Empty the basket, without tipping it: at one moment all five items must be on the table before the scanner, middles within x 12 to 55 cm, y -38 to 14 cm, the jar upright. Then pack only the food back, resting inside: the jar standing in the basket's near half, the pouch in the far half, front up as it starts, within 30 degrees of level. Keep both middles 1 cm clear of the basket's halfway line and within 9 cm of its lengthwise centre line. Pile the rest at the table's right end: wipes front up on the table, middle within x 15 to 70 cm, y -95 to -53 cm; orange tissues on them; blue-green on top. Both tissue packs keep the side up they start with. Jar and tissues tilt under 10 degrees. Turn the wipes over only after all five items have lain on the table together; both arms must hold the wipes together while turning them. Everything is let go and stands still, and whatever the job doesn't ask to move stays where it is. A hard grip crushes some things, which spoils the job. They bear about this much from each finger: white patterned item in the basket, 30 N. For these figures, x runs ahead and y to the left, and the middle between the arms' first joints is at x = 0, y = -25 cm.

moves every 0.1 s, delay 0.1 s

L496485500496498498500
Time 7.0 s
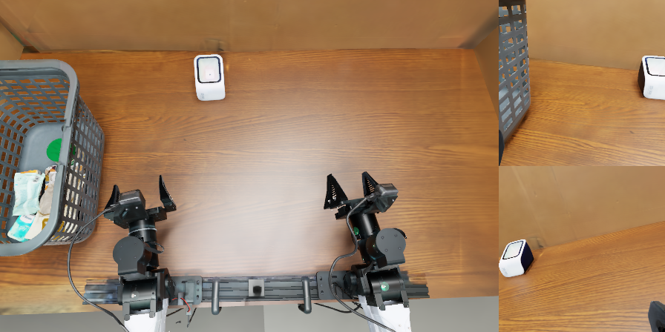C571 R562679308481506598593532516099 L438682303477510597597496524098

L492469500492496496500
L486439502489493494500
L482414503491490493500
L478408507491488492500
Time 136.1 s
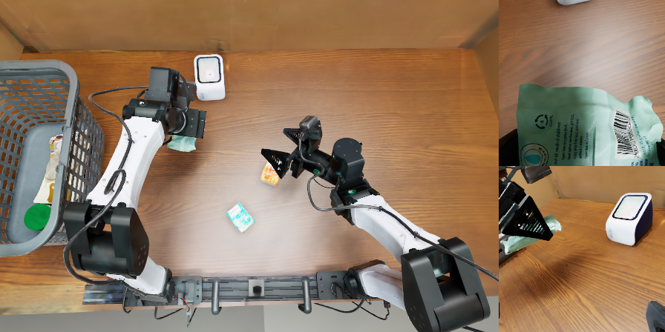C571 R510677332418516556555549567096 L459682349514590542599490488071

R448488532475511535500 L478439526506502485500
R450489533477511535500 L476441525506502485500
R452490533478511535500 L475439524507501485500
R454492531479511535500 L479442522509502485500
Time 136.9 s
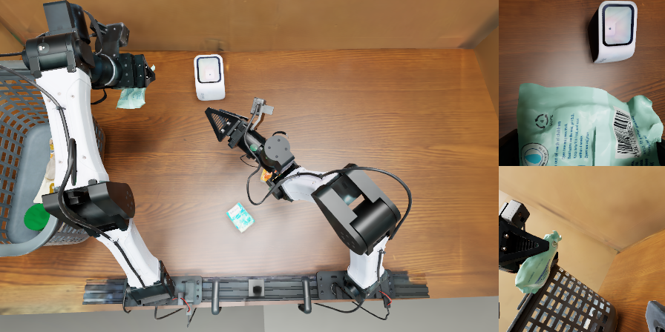C571 R474669348427478565507592539096 L439658361526585547596473495071

R463498525483510536500 L515486501505505495500
R465499522484510537500 L514487501505504496500
R467501520485510537500 L513487501505504496500
R470503518486509537500 L512488500504504497500
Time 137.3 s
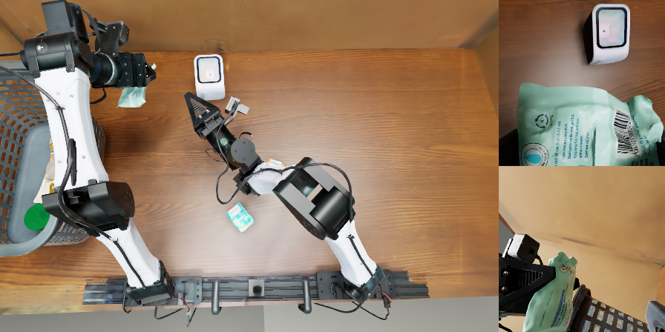C571 R462667353441464572479593529096 L440657361528583548596471493071

R473504515486509537500 L509490499503503498500
R479506511488508534500 L505491499503501499500
R484507508489507531500 L503492499
R488509504491505527500 L503493498
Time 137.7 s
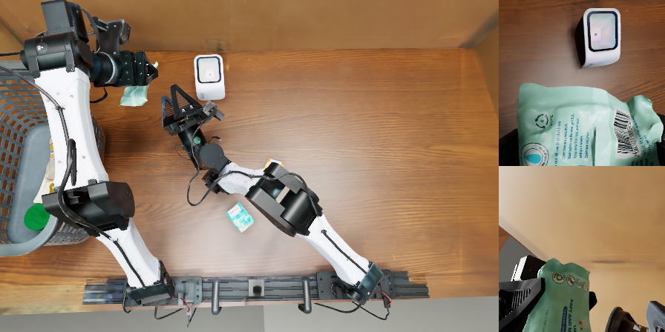C571 R451665357462452579445581522096 L441656362531582548595469491071

R490510502492505524500 L502494497
R489511498493504523500 L502495497
R488511494493503522500 L501498498
R487512489494501521500
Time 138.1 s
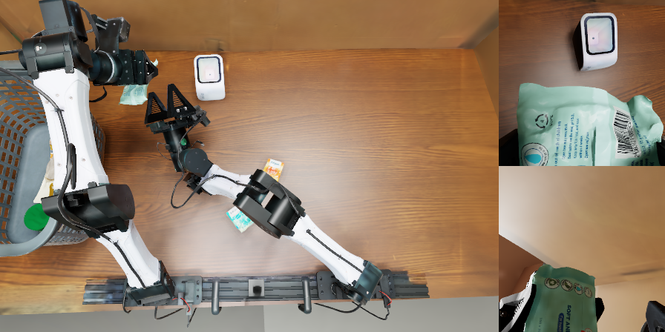C571 R448664356477448582427565521096 L442654361531581550595470490071

R487512485494500521500 L500504500
R488509480495499521500 L499504500
R489507475496498521500 L499504500
R492501468496495521500 L499504500
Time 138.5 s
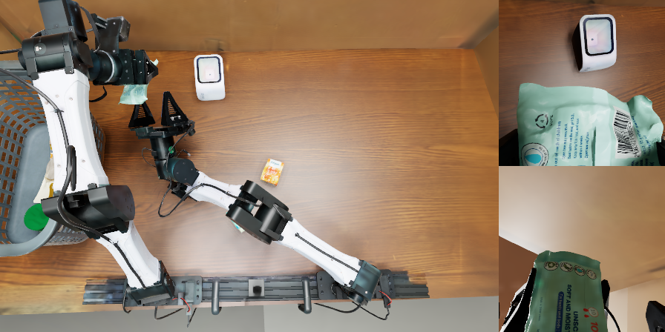C571 R444663349488445583413547518096 L442654361531581550595470490071

R494497463497493521500 L499504500
R496500475497495514500 L499503500
R497502487497497507500 L499502500
R500503497498500503500 L499502500
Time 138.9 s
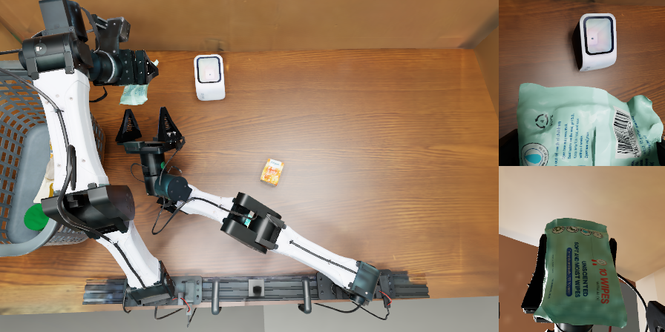C571 R442662341491445583407535512096 L442654361531581550595470490071

R502502500 L499502500
L499502500
L499502500
L499502500
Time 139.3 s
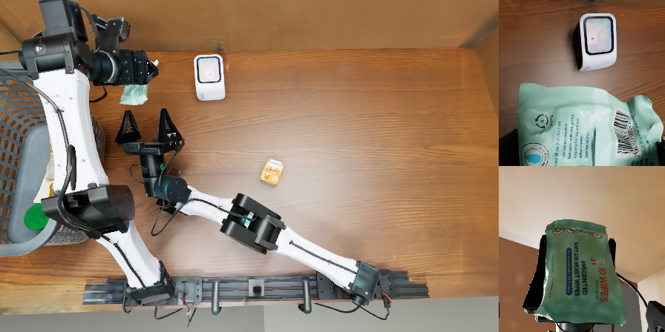C571 R443663342492446584407534513096 L442654361531581550595470490071

hold
hold
hold
hold
hold
